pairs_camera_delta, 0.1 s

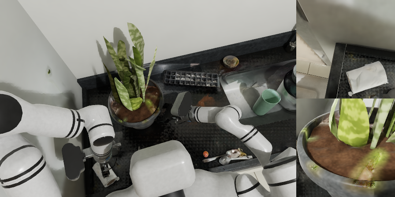R 53 66 912, -65 4 76, 41 -82 40, 62. L -162 251 742, -15 56 82, -36 -80 48, 45. Camera 960, -11 -47 -87

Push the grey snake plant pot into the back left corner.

R: position x=-20 y=-10 z=-6 rotation rx=+1.1 ry=-1.8 rz=-0.3 | L: position x=+0 y=+0 z=+0 grip=-1
